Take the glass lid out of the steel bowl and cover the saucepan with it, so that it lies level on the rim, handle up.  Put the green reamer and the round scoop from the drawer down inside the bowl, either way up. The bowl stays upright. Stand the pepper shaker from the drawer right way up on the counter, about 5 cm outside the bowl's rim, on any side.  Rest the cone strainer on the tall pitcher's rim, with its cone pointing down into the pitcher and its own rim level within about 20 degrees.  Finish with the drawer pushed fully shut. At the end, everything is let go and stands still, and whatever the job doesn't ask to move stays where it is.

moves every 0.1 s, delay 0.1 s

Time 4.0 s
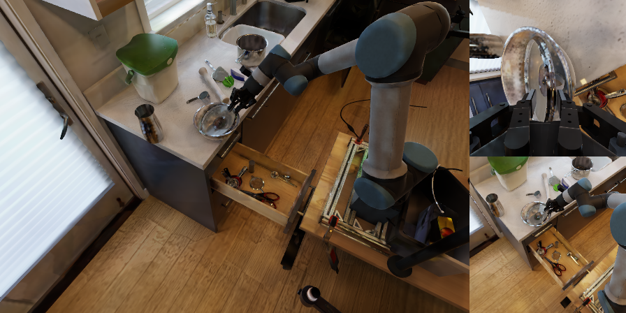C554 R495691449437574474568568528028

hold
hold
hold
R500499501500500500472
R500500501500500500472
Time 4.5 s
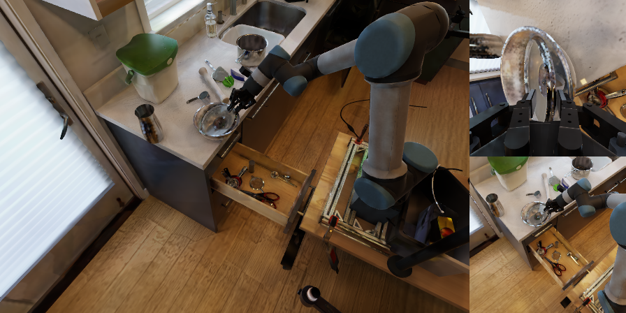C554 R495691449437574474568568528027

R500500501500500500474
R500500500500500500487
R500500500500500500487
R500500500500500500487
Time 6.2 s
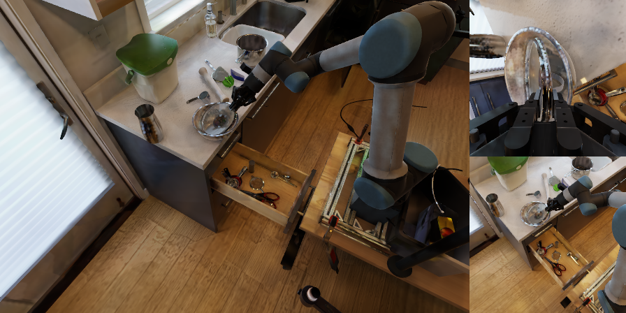C554 R496685450438574474569568527013

R506435503492504501490
R509428509484509503490
R512427515477514503490
R517442527466520505490
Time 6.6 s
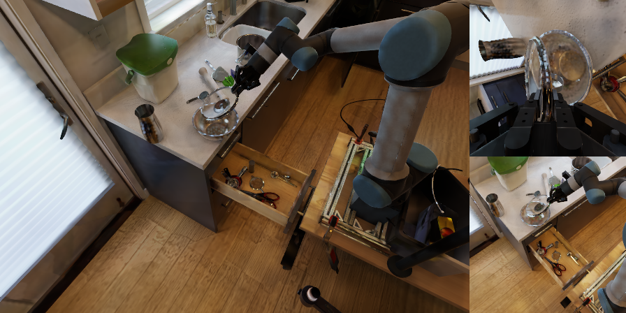C554 R499663452435569468569571511013

R519456534460523506490
R521475540456526508490
R521482542456526508490
R522492543455525509490
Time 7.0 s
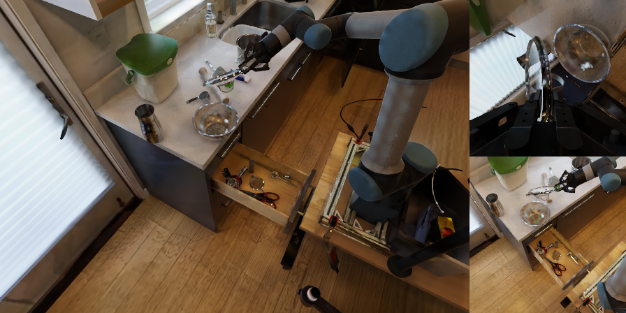C554 R506649464420545461559568457013

R522496544455523510490
R523499544454522511490
R523500544454522511490
R523501545454521512490
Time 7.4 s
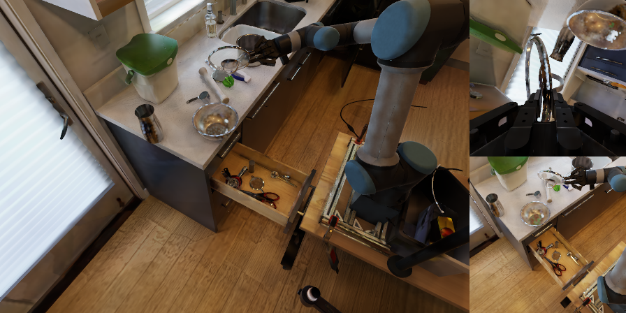C554 R514647480406514470533536413013

R523502546454521513490
R524502548454519515490
R526504549454519515490
R527507550454518516490
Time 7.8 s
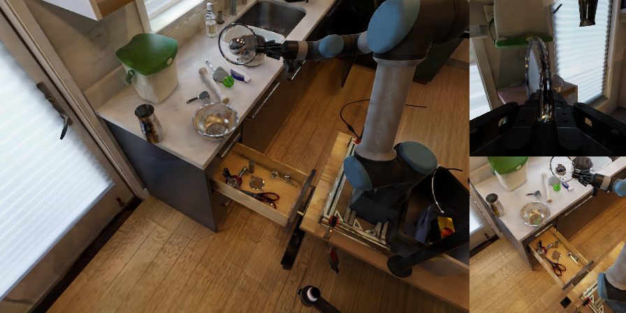C554 R522647497401487495507484402013

R527508552455519516490
R529512555455519518490
R530515557455519519490
R533523560457519519490
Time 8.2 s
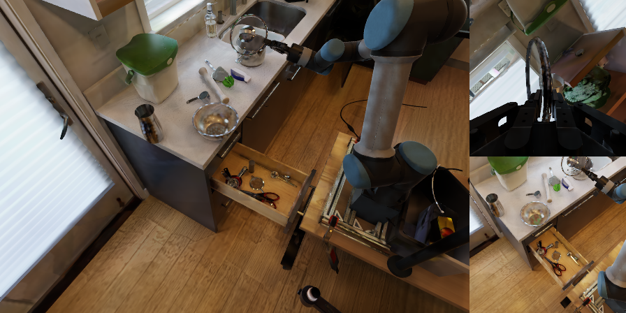C554 R532650516408474530495433426013

R533527562459519518490
R531528557466517515490
R527526551470515513490
R522522540478512510490
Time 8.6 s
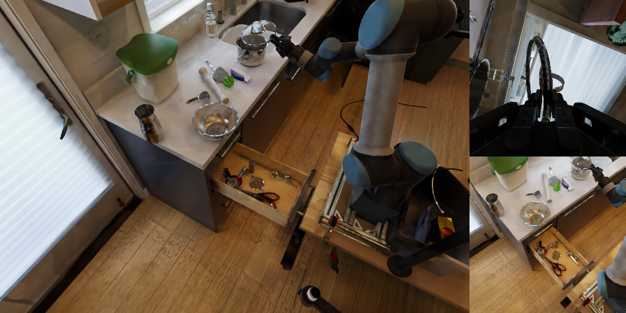C554 R543659537424478561500406467013

R518518533482511509490
R512512521489507506490
R508508515492505504490
R503503507497502501490
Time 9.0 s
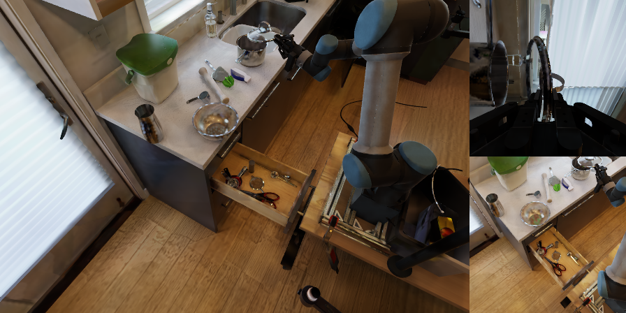C554 R549665547434485574507401487013

R501501503
hold
hold
hold
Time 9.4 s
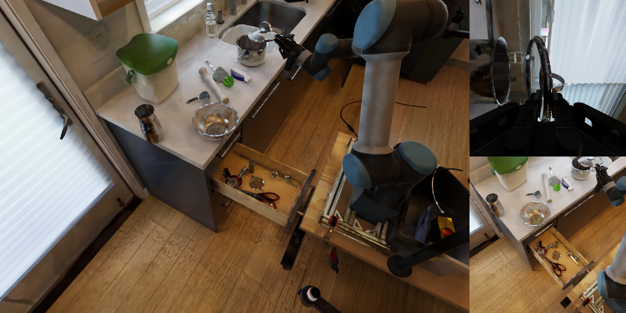C554 R550666549435486575507401488013

R496502503
R493505507
R484511517
R477516525
R473519529
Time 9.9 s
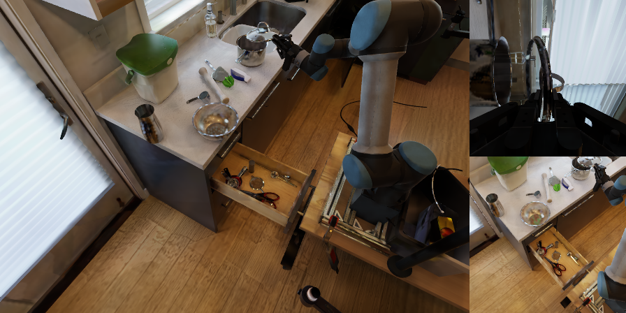C554 R546668552435486575508401488013

R474520528499500500490
R479518522
R484516518
R490513511
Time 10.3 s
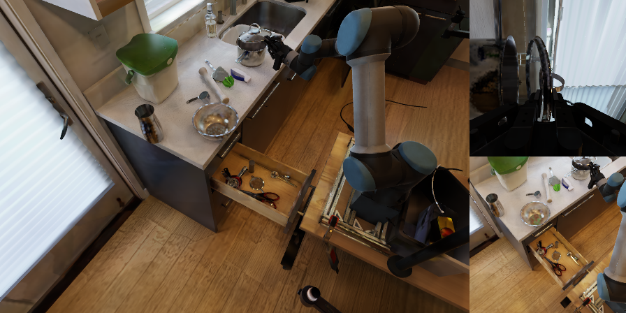C554 R538675562435487575508401489013

R493511508
R495509505
R496507504
R498504503
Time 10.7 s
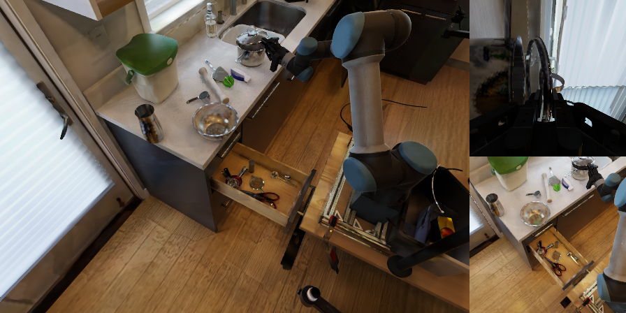C554 R535679564435487575508401490013

R499501501
hold
hold
R499500500500500500521
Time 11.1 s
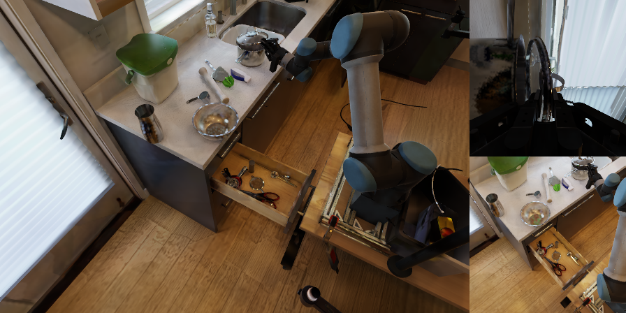C554 R535680565435487575508401490013

R499500500500500500521
R500500500500500500521
R500500500500500500512
hold
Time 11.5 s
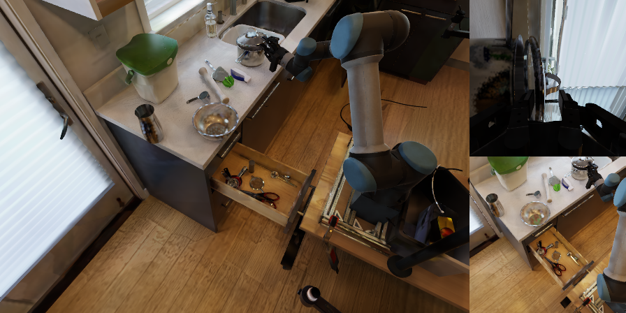C554 R535679565435487575508401489033

R500502500
R500502500
R500502500
R500502500
R500502500
R500502500
R500502500
R500502500498500498500
R500502500496500497500
R499502501491500492500
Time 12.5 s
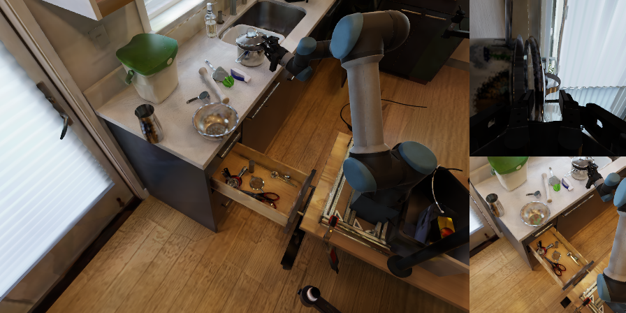C554 R535679565435488575507401490034

R499502501487500489500
R498502502483500485500
R498501502481500484500
R497499502480500483500
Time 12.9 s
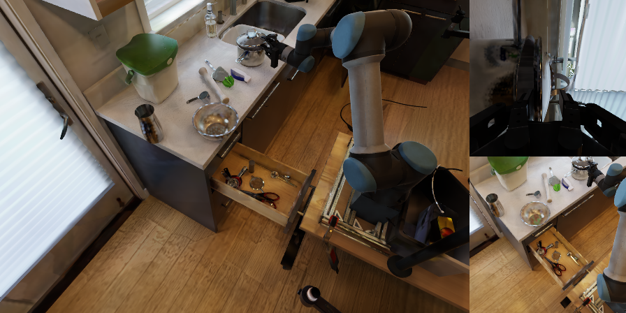C554 R534680566435510576492401507034

R497500502480500483500
R497500503481500484500
R498501503482500484500
R498501502484500487500
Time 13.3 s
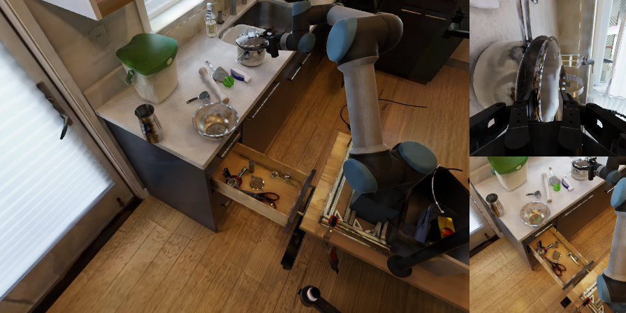C554 R533680566441542569472409531034

R498501501487500489500
R501502497491499492500
R505501494493499494500
R509501488497499497500
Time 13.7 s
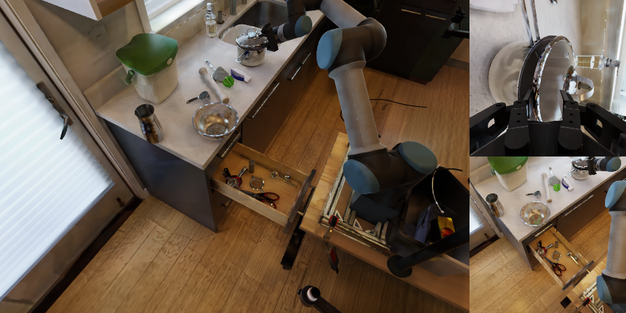C554 R534681566447560561460420544034

R512500486
R513502484
R514502486
R511508489
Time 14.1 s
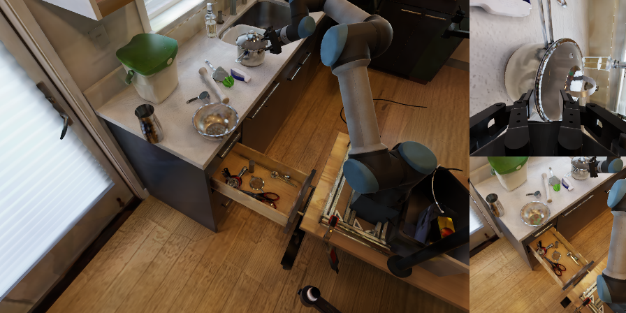C554 R537683561448562559459421546034

R509512491
R503511497
R500508501
R497504505
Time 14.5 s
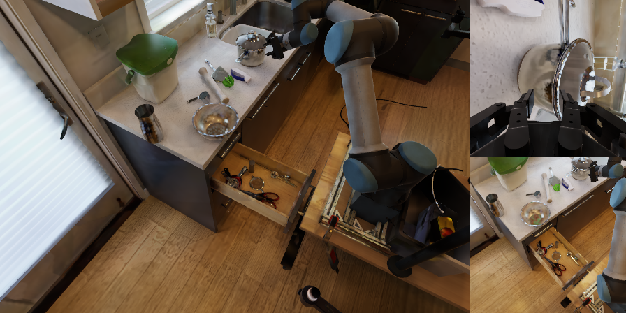C554 R540688558448562559459421546034

R496506505
R496505505
R496505504
R499499502
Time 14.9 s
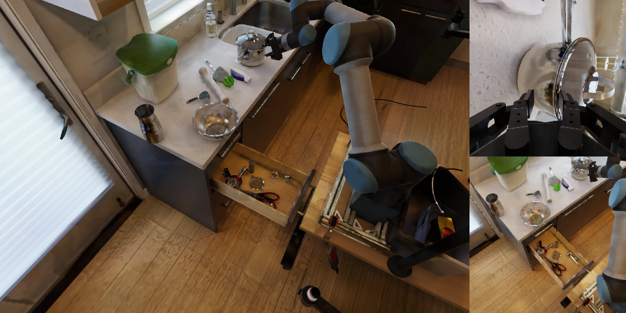C554 R539690560448562559459421545034

R500494499
R505481494
R507468491
R509461489
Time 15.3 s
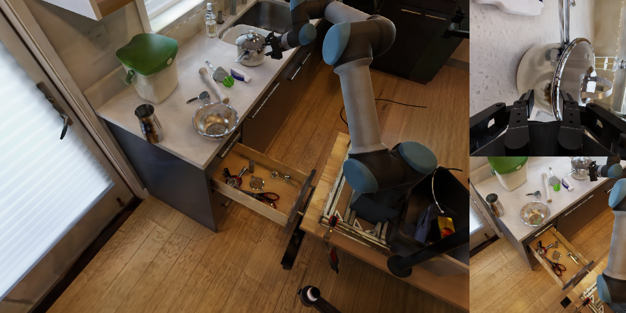C554 R539687559448562559459421546034

R508464490
R507473493
R505480495
R503489498
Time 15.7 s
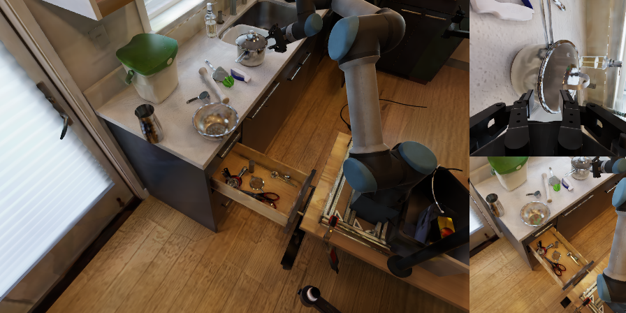C554 R542677556448562559459421546034

R502493499
R501496500
R501496500
R501496500
R500496500
R500497500
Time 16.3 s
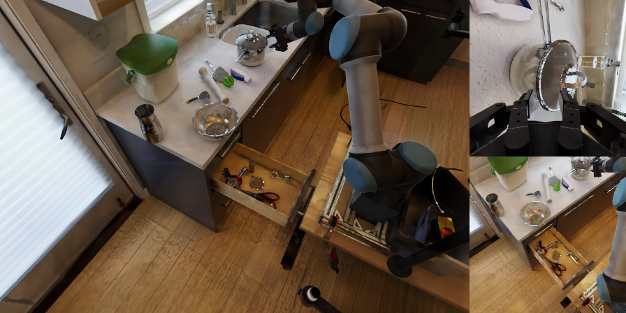C554 R542675556448562559459421546034

R500498500
hold
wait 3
R496499496497503502536
R493498493494506504536
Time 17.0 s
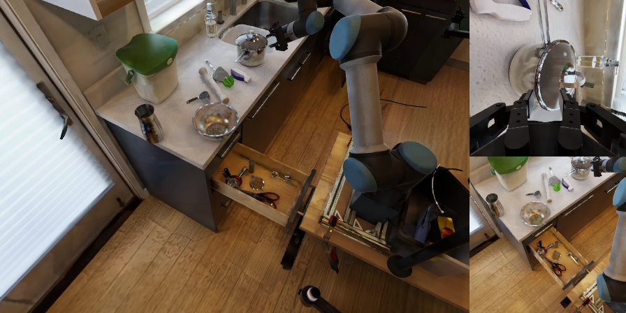C554 R542675556448562559459421546035

R482497484487513510534
R474495478483519514523
R463494469477526518511
R460492465475530520500
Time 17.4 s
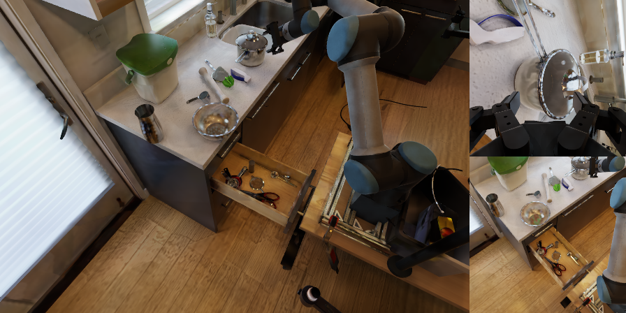C554 R536674550451565558478427564070

R457494463474532521500
R457497463475533520500
R456504462476533519500
R455511461476534519500
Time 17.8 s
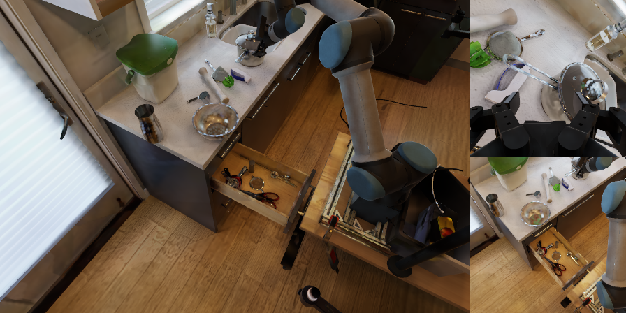C554 R521671537456571555525451584070

R455527461478533518500
R454537461480532517500
R461546466484526513500
R467548471487521511500
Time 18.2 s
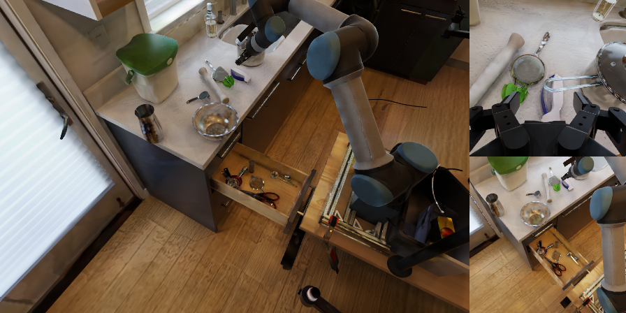C554 R505679523461576552565483574070

R476543479490515507500
R480538481492513506500
R487526488495509503500
R491520491497506502500
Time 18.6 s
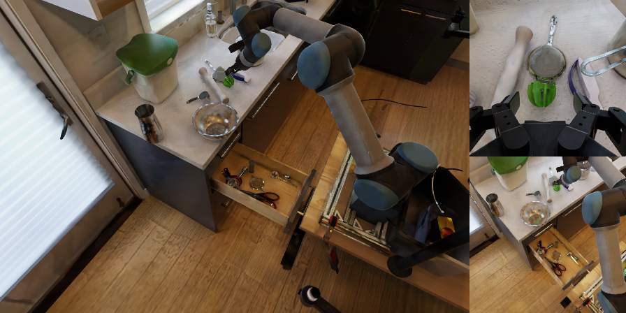C554 R496691515464578551580498561070

R496512496
R498509497
R499507499
R499506499
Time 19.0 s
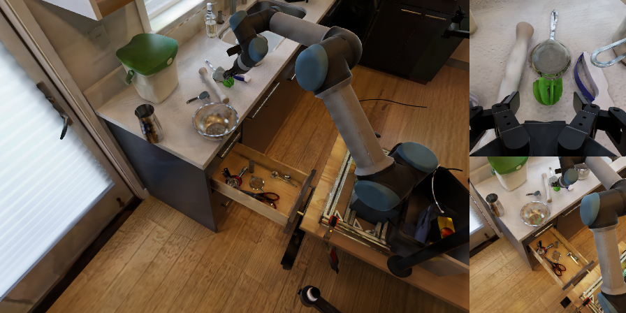C554 R495694514464578551582500558070

R499506499
R500505499
R500504500
R500503500
R500502500
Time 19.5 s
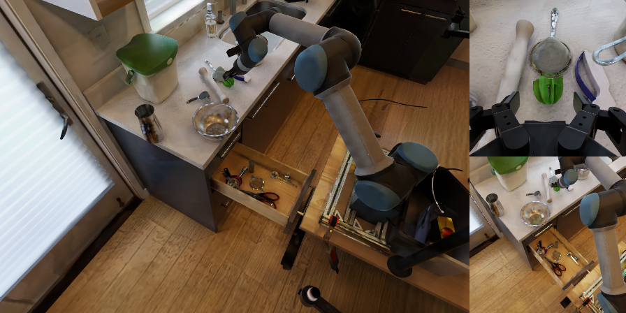C554 R494695514465579550582500558070

hold
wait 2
R499505503
R497511507
R493522514
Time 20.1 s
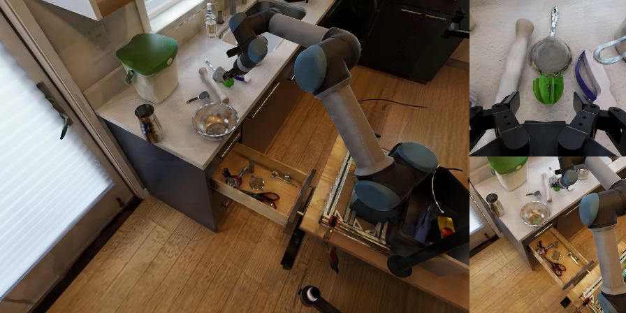C554 R494696514465579550582500558070

R491528519
R491529519
R492525516
R494517510
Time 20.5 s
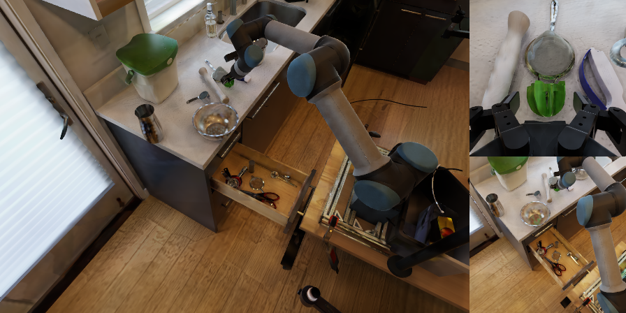C554 R491706520465579550582500558070

R495512508
R498505504
R499502502
hold
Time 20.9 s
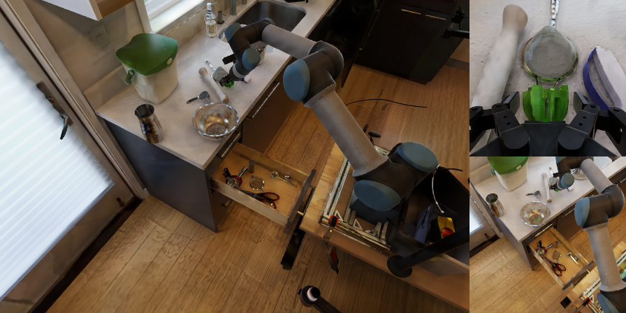C554 R490710522465579550582500558070

hold
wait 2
R500499501500500501460
R500499501500500500460
R500499501500500500460
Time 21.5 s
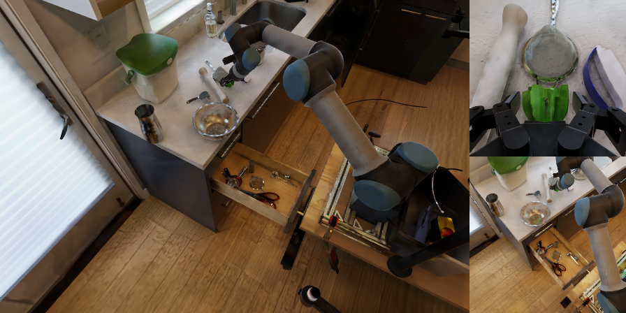C554 R490710522464579550582500558061

R500498500500500500460
R500500500500500500460
R500500500500500500460
hold
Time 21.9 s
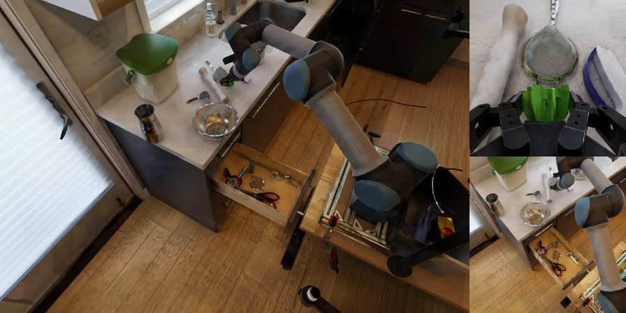C554 R490710522465579550582500558054

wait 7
R501493498
R501486497
R502466492
R502451489
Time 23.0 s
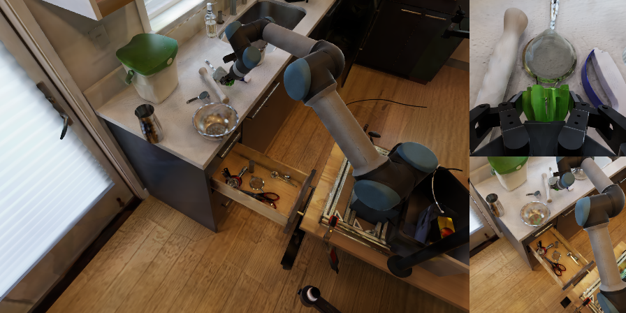C554 R490707521465579550582500558054

R501436477
R500433468500501500490
R496445449498503500490
R492460437497504500490
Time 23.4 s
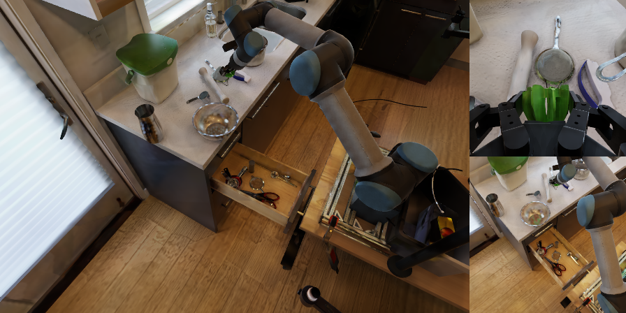C554 R490687513465579550582500557054

R489480425497504499490
R488488423498504499490
R487495422498504499490
R486496422499503500490
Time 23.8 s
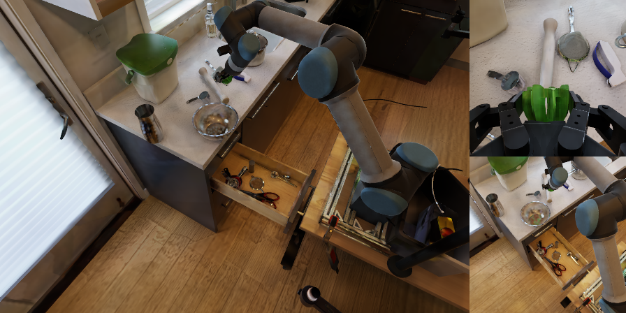C554 R487680487469582548585501553054

R486497423499502499490
R487497422500502499490
R487501424
R488505423500502500490
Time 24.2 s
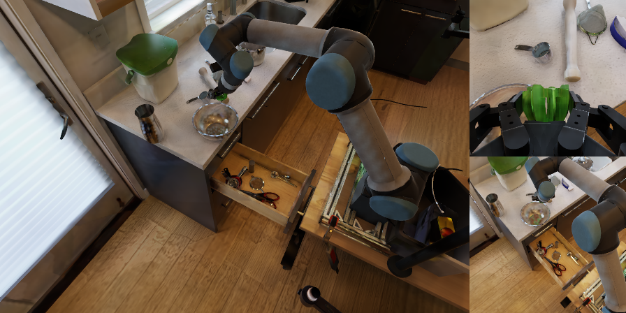C554 R482680459472583548587500550054

R490525442
R493543460
R497552483
R499548493
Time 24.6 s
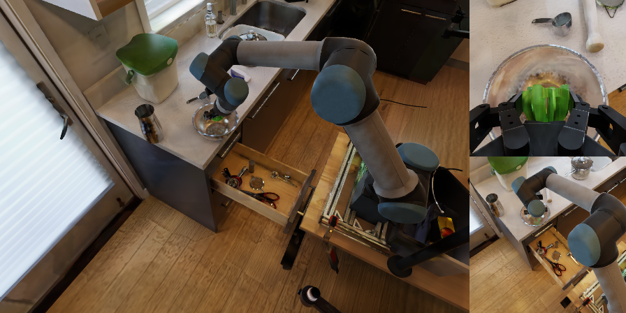C554 R479691440472583549587501549054

R501537500
R501530500
R501520499
R501516499
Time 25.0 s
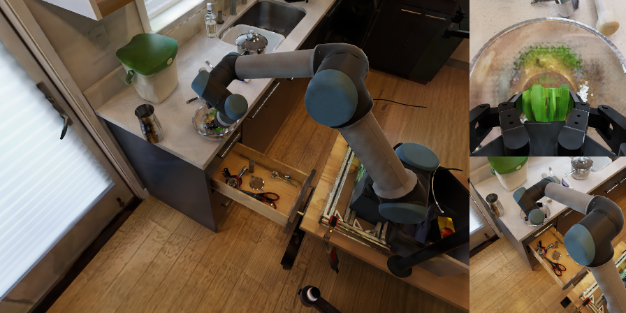C554 R479703439472583549587501549054

R501509499
R501505500
R501502500
R501502500
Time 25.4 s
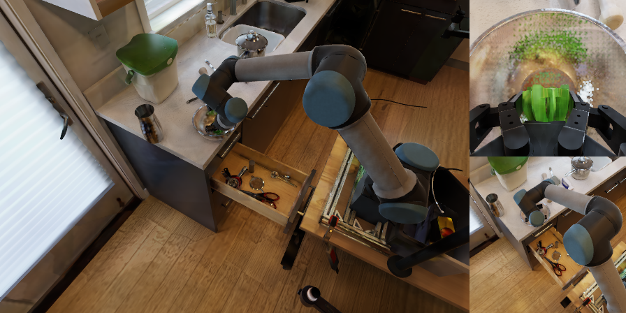C554 R479706439472583549587501549054

R500502499
R500502500
hold
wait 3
R500500500500500500516
